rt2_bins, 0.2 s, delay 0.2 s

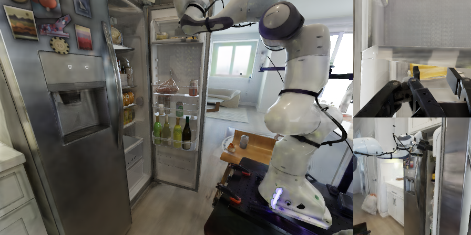R 657 -318 1488, 32 -87 -37, 94 35 0, 43. Camera 80 633 1254, 55 -78 -30, -81 -58 2

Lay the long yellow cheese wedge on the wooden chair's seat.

0 137 122 129 125 127 117 29
